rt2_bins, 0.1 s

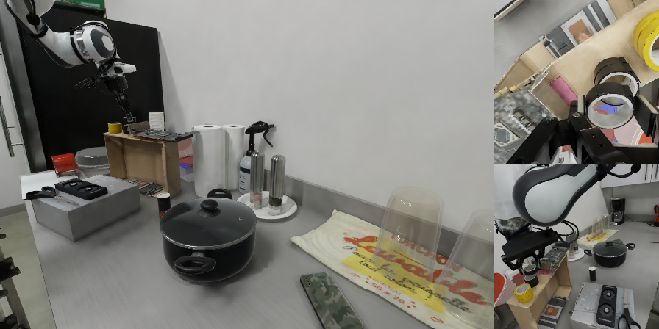R 635 442 303, 21 -6 -98, 23 97 -1, 48. Camera 270 -605 441, 68 67 -30, 71 -70 3

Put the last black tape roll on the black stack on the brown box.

0 128 128 129 128 128 128 230
